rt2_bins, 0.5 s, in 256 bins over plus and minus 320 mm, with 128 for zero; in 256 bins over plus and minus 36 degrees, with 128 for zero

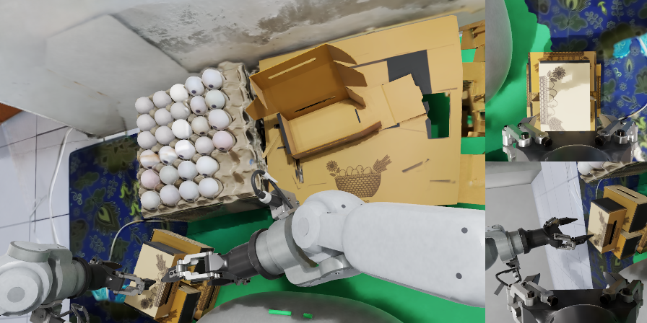R 234 154 365, -35 88 -33, -7 -37 -93, 97. L 216 360 230, -1 1 -100, 23 97 1, 96. Camera 317 -200 974, 18 40 -90, 9 -92 -39

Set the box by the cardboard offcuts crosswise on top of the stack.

0 128 128 128 128 128 128 0 129 128 147 128 126 127 0
